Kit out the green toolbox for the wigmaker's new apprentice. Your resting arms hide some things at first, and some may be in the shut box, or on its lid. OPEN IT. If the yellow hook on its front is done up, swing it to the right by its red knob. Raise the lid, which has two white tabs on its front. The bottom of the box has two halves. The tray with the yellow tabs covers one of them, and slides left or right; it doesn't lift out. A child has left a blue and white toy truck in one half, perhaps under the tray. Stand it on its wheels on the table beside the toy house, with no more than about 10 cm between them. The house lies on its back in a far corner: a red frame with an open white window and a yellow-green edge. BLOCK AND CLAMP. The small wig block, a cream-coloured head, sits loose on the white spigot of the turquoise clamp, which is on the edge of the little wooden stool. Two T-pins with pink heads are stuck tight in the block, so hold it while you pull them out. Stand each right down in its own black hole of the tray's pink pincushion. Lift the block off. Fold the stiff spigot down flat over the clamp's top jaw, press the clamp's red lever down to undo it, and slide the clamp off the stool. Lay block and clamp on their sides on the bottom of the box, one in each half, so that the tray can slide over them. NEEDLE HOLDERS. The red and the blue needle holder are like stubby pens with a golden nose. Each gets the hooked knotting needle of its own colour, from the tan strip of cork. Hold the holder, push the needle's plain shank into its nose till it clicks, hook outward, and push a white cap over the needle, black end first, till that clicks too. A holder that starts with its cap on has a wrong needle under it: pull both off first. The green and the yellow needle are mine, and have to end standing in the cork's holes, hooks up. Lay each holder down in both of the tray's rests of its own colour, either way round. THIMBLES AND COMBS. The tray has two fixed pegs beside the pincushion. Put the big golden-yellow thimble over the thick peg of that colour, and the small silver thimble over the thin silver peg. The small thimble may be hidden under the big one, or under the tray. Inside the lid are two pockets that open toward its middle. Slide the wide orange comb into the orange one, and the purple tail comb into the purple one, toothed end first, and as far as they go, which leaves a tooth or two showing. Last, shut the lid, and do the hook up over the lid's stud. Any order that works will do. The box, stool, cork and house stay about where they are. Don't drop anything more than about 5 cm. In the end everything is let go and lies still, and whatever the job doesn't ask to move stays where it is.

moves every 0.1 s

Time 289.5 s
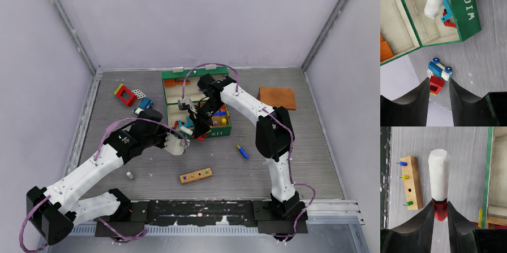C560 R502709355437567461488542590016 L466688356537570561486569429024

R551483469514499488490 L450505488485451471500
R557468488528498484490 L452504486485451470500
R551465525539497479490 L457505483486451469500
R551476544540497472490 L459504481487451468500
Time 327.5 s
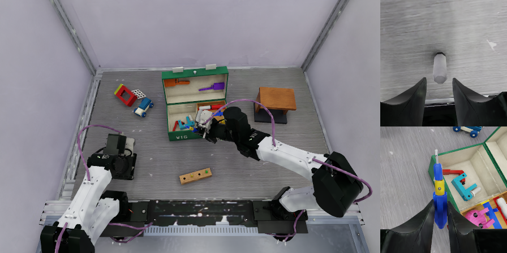C560 R501695358415537538531476592016 L432725321500596529600502495033

L502506510504498499500
L502505509504498499500
L501502509504498499500
L501500508503499499500
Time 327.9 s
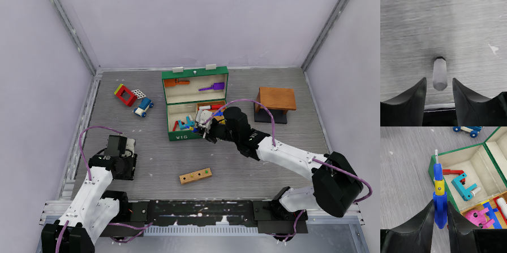C560 R501695358415537538531476592016 L432727321500595530600502495033

L501499507503499499500
L501498507503499499500
L501498506503499500500
L501498505
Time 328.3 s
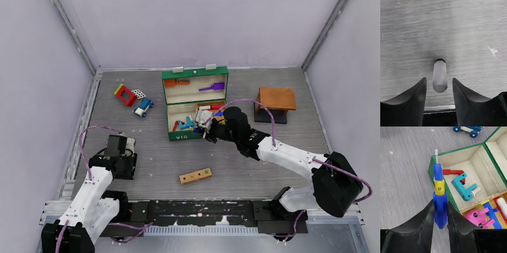C560 R501695358415537538531476592016 L433727322500595531600501495033

L501499504
L501499503
hold
hold
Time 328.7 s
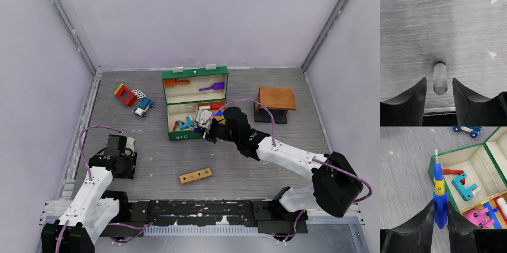C560 R501695358415537538531476592016 L433727323500594533600501497033

hold
hold
L500500500500500500467
L500500499500500500467
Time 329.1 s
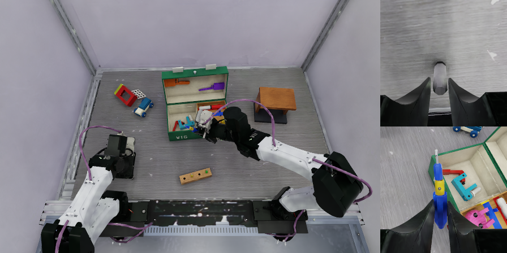C560 R501695358415537538531476592016 L433727323499594533600502497019

L500500499500500500479
L500500500500500499485
L500500500500500499485
L500500500500500499485
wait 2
L500486500
L500473500
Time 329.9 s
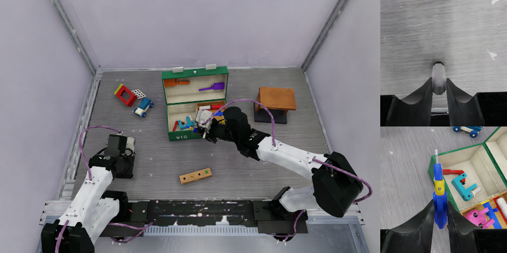C560 R501695358415537538531476592016 L433726323499595532600502497016

L516461508502503492490
L532453517504505484490
L549449525505509474490
L561447529505511468490
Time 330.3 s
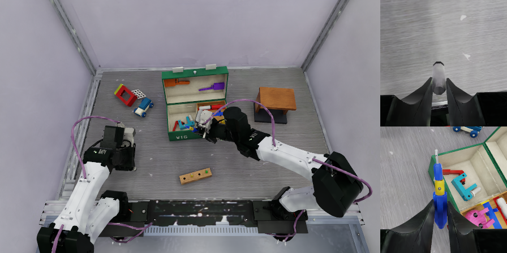C560 R501695358415537538531476592016 L439713329513591538599489493016

L567445534503513466490
L571442537503514465490
L571437542504515465490
L570434545505515465490
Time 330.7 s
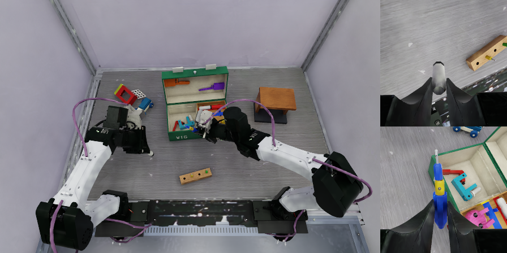C560 R501695358415537538531476592016 L456700341542584534591462482016

L564435543505514467490
L559437540505514469490
L547448530504512475490
L538458521503511480490
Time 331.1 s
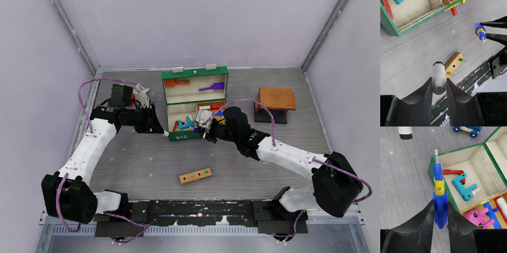C560 R501695358415537538531476592016 L469687353564570531577442472016

L529466513502509485490
L524470509502508487490
L521472509502507489490
L519474509502507490490
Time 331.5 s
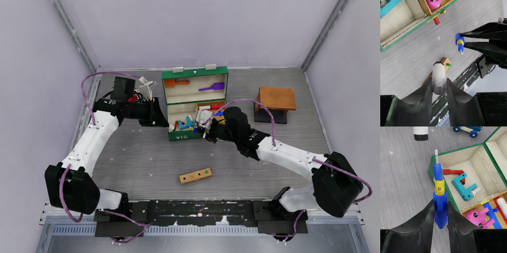C560 R501695358415537538531476592016 L474682357571565528571436469016

L519474509502507490490
L519475509502507490490
L515479505502505492490
L513482502502505493490
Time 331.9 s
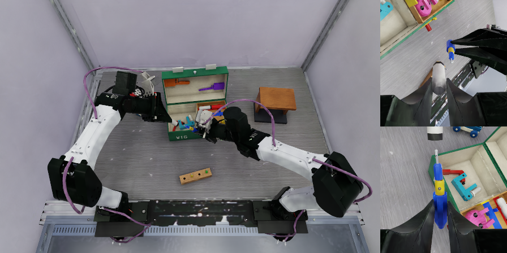C560 R501695358415537538531476592016 L477680360574562526567433467016

L510484500502504494490
L509485500502504495490
L509485500503503495490
L509486500503503495490
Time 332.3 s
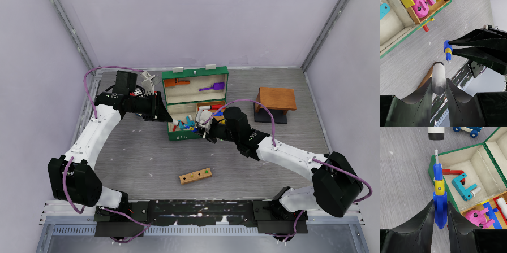C560 R501695358415537538531476592016 L478678360576560525565432466016

L507488500502503496490
L505491500502502497490
L502494500
hold
